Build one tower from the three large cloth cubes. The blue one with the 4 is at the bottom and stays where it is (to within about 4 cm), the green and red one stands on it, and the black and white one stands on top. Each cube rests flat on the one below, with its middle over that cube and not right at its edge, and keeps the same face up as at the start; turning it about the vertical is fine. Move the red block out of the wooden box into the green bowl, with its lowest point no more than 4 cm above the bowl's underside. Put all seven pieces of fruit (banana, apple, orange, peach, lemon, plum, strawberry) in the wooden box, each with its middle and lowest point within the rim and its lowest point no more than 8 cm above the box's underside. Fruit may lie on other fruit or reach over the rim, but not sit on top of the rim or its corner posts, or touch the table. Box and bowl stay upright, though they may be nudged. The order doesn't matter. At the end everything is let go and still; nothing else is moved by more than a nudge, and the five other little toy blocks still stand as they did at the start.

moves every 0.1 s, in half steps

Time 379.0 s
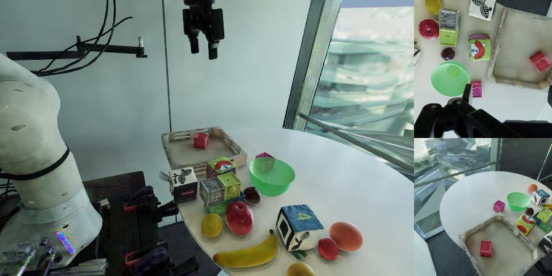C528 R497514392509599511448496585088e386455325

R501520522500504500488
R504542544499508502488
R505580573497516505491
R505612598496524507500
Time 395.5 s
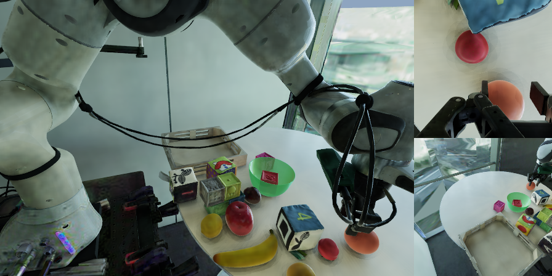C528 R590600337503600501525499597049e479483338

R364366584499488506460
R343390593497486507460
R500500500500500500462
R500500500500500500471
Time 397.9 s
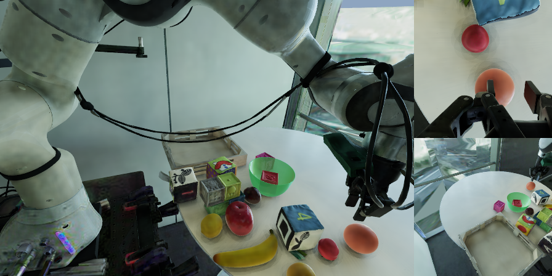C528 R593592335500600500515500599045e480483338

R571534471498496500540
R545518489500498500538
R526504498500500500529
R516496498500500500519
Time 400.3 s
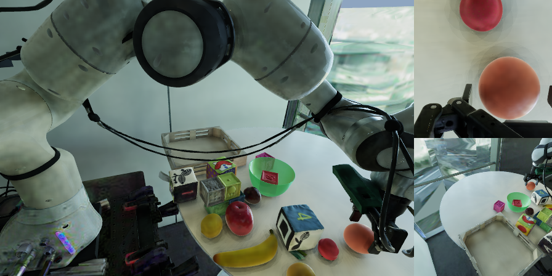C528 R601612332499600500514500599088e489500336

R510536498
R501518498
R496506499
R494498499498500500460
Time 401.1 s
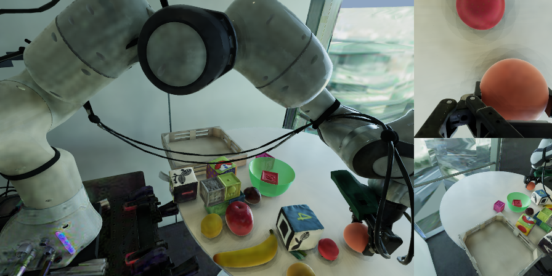C528 R602615332500600500514500599067e490502336

R492498500498500500460
R492498500498500500460
R492498500498500500460
R492498500
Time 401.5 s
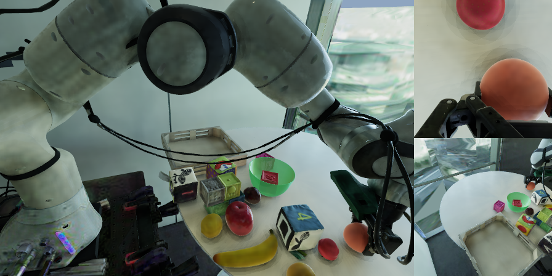C528 R601615332500600500514500599067e490502336

R492500500
R492500500
R494500499
R490474500
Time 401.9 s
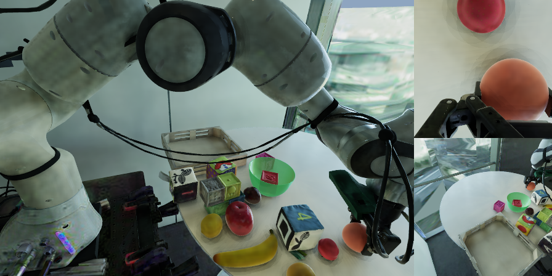C528 R600615333500600500514500599067e489500336

R486448501
R472404513
R458366524
R427354548500498502490
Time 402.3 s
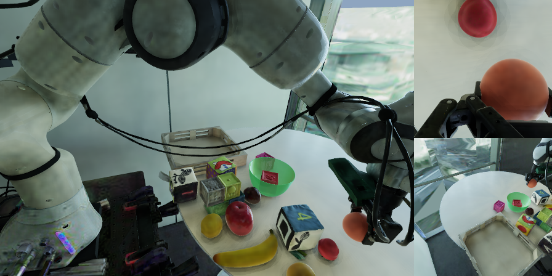C528 R598604335501600500514500599067e485492337

R396356566
R368382583499494504490
R350408593499494504490
R338434598499492502490
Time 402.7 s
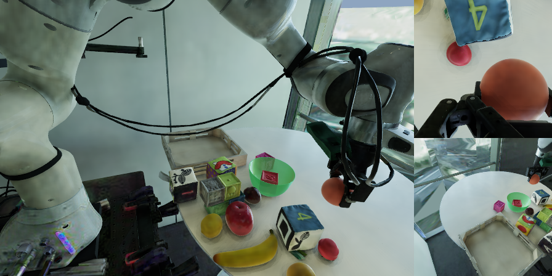C528 R582587348499600500510500599067e472474342

R339448600500492500490
R341460600501492498490
R345466599501492498490
R349472598501492496490
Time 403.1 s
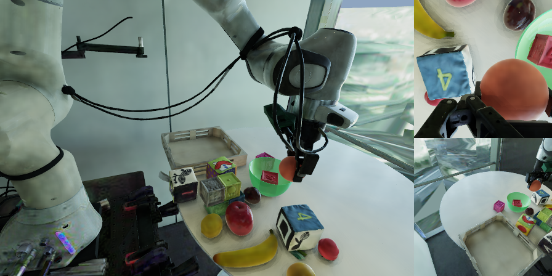C528 R558583364497600500506500600067e455461345

R353474599501490496490
R355478598501490494490
R359478599501490494490
R360480603501492494490
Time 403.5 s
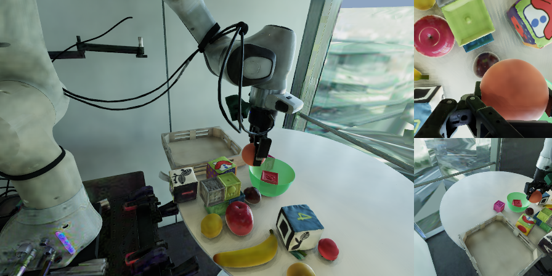C528 R535583380497600499500501600067e440454347

R361480607501492494490
R363482609501492494490
R366482610503492495490
R368486610505492495490
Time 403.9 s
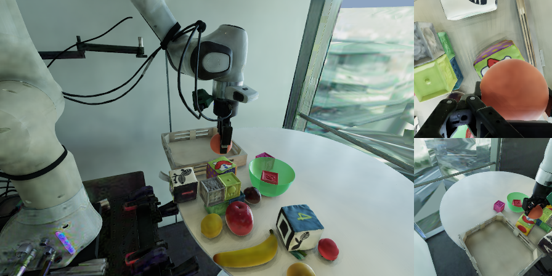C528 R511583395498600497494503600067e427451347

R370488611505494497490
R375506614507496496490
R378522617508496498490
R400558606508498498490
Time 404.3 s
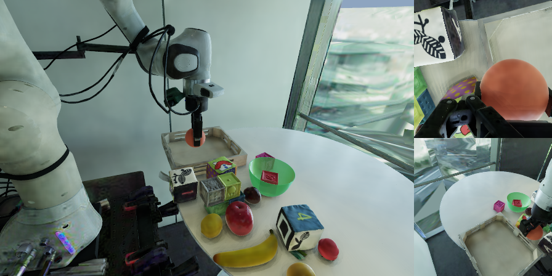C528 R490587410500600497489503599067e420450348

R420586597508498500490
R455600577507500503490
R481608560505502503490
R503594549505502503490
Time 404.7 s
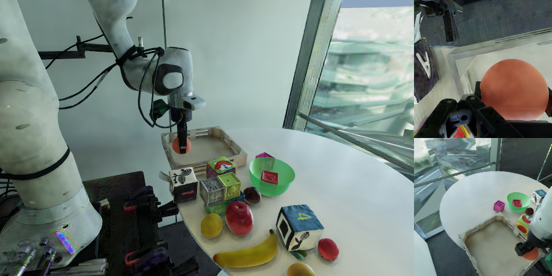C528 R479601416501600497487503599067e426452354

R513578544505502503490
R518558533505502503490
R524544523504504501490
R524526523
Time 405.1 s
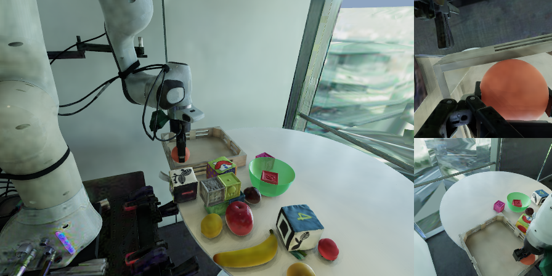C528 R478610416500600498487502599067e434455358

R523516525
R521506528
R521502530
R521500530
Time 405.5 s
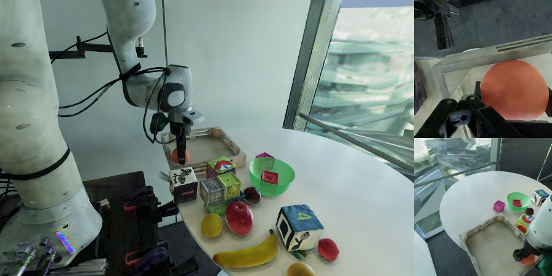C528 R478611416500600498487502599067e436455359

R521500530
R521500528
R518500523
R511502514
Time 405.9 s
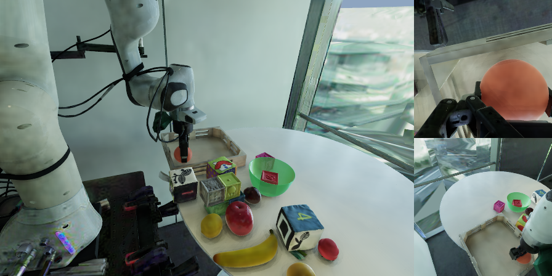C528 R480611419500600500488500599067e437456360

R505502505
hold
R497498497
R497496497
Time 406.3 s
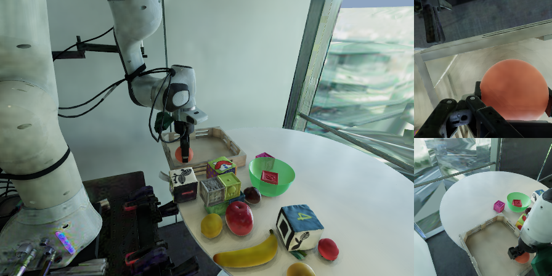C528 R481612420500600500489500599067e439457361

R499496496
R499496496
R499496496
R499496494
R499496494
R499496496
R499496496500500500519
R499496496500500500519
R499496496500500500519
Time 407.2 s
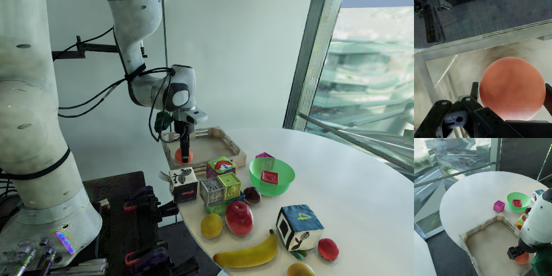C528 R481611420500600500489500599079e439457361

R499496496500500500511
R497498497
R497500497
R497502497
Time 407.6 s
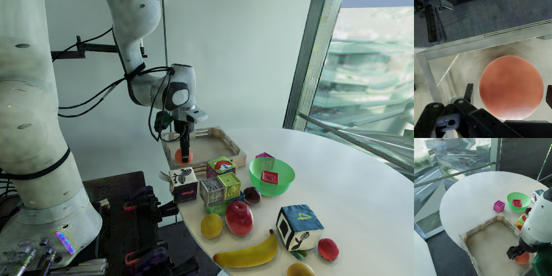C528 R481611420500600499489501599085e438456360

hold
hold
hold
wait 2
R499476496
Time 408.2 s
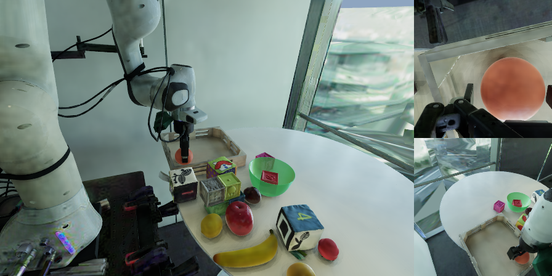C528 R480611419500600499489501599085e438456360

R499450488
R516416463
R535390438500496500500
R559390404500492498500
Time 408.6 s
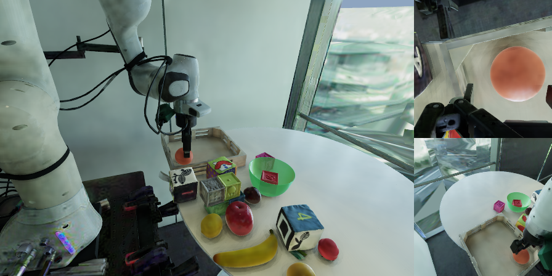C528 R484601415499600500489500599085e429453355

R576402377500490498500
R585428356500488498500
R589450349500486500500
R589468349500484502500
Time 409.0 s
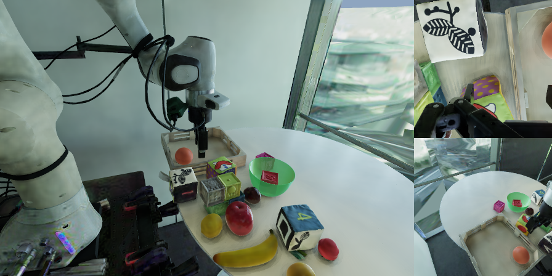C528 R497590394501600499484501599085e419450346

R590480351500484502500
R592488353500482502500
R597494354500480502500
R604496348498478500500
